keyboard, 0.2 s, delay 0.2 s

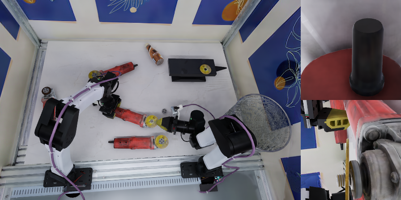R 114 843 246, -96 19 19, 18 98 -6, 1. L -102 896 318, 25 96 -10, 34 1 94, 49. Camera 925, 8 91 40, 100 -9 0

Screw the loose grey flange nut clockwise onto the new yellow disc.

R> d5 r1 s1 e1 z20 L> x42
